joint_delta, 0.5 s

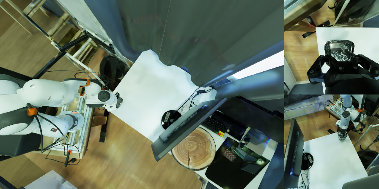R joints 82 9 -42 -159 29 165 40, 305 211 110, -1 1 -100, 43 90 1, 61. Camera 543 128 1143, -2 16 -99, 99 13 0

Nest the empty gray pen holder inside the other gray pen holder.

R499508501501503507491526
